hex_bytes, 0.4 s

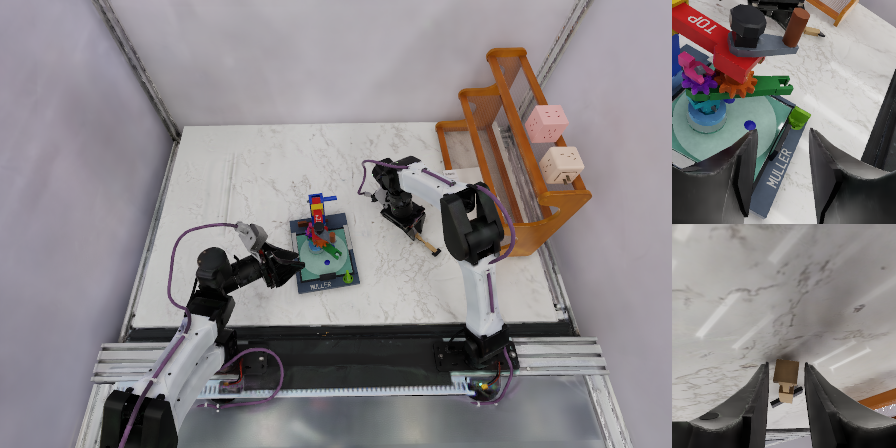R 213 934 510, 22 98 -2, 71 -15 69, 24. L -106 802 367, 85 9 51, 51 -32 -80, 35. Camera 953, -1 87 50, 100 1 0

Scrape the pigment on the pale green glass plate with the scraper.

7FC81180268880581EB9B80080080080080080094E
